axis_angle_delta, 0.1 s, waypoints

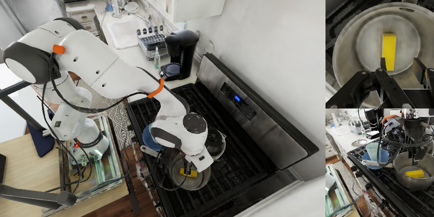R 387 -358 149, 6 -3 -100, 59 81 1, 45. Camera 183 -535 867, 26 57 -78, 91 -41 0

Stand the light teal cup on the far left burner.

position: -3.8 6.6 5.2; rotation: 0.72 -0.17 -0.68 4.3; gripper: 4.6
